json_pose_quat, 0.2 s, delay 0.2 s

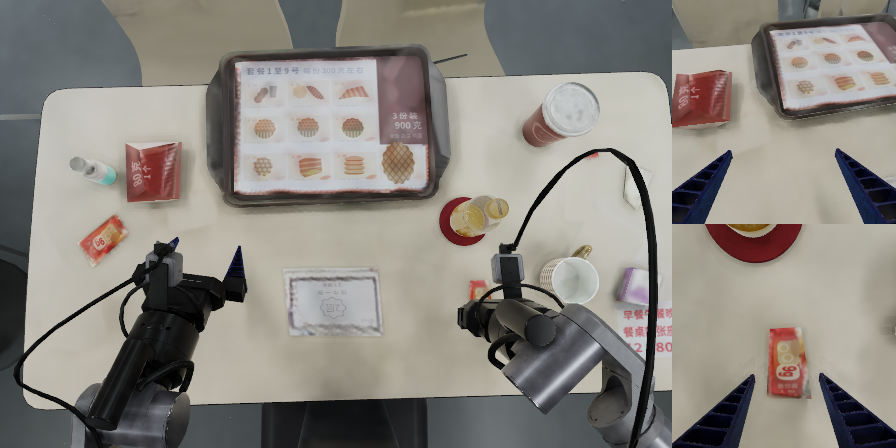R 234 -260 30, 18 0 -98, 1 -100 0, 65. L 335 214 106, 79 -13 -60, -13 -99 5, 103. Camera 299 2 860, 10 0 -100, 0 -100 0
{"right": {"position": [0.234, -0.260, 0.030], "rotation": [0.001, -0.996, -0.003, -0.092], "gripper": 0.065}, "left": {"position": [0.335, 0.214, 0.106], "rotation": [0.050, 0.893, -0.049, 0.444], "gripper": 0.103}}

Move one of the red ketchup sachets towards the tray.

{"right": {"position": [0.231, -0.259, 0.020], "rotation": [0.002, -0.996, -0.007, -0.088], "gripper": 0.066}}
